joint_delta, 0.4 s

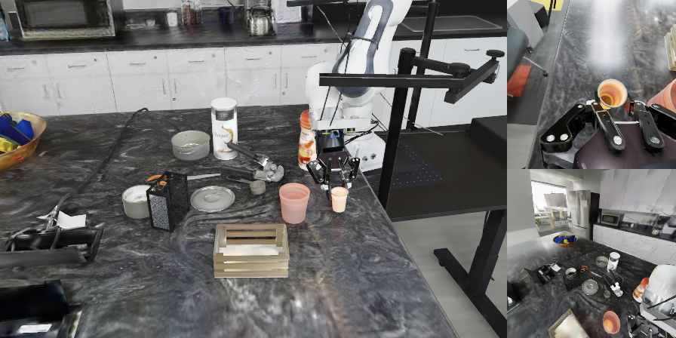R joints 2 -16 60 -152 103 151 62, 227 450 61, 3 68 -73, 100 -2 1, 41. Camera 606 1318 685, -16 -85 -51, -98 19 -1

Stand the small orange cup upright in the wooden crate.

R432578458650199387608499
